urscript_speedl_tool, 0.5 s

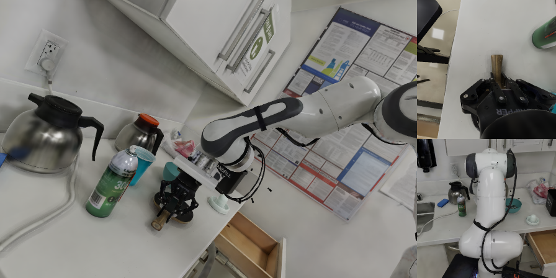R 70 361 622, -7 96 -28, -98 -1 21, 26. Camera 387, 9 15 98, 85 -53 0

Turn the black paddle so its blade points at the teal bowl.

speedl(in_tool([-0.001, 0.000, 0.007, 0.00, 0.00, 0.01]), a=5)
rq_move(255)
